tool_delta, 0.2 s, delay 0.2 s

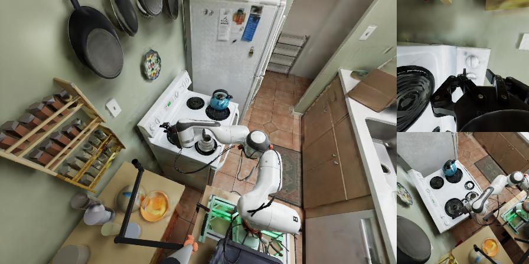R -264 881 647, -88 33 35, -33 -94 7, 57. Camera 1093, 0 82 57, 100 0 0

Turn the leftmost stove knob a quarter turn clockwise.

done
